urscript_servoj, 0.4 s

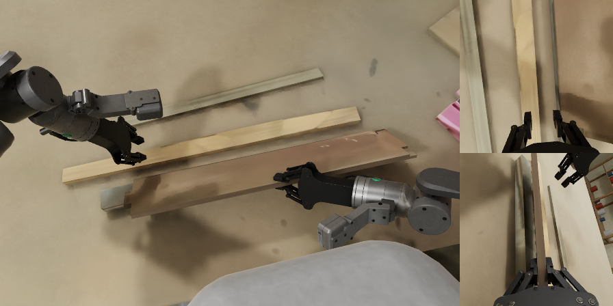R joints 23 84 -67 -131 -5 -5 -2, 301 -79 115, 45 80 -39, 64 1 77, 11. L joints -101 55 110 -96 -42 31 -61, 422 177 116, -1 -40 -92, -100 -2 2, 31. Camera 119 55 777, 36 -7 -93, -20 -98 0
servoj([0.4068, 1.4660, -1.1739, -2.2910, -0.0847, -0.0922, -0.0325]) # right
rq_move(216) # right
servoj([-1.7710, 0.9635, 1.9235, -1.6705, -0.7304, 0.5398, -1.0710]) # left
rq_move(147) # left

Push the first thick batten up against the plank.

servoj([0.6029, 1.3034, -1.0448, -2.2008, 0.2798, 0.0469, 0.3994]) # right
rq_move(255) # right
servoj([-1.6727, 0.8201, 1.8847, -1.4883, -0.8067, 0.4643, -1.0322]) # left
rq_move(255) # left
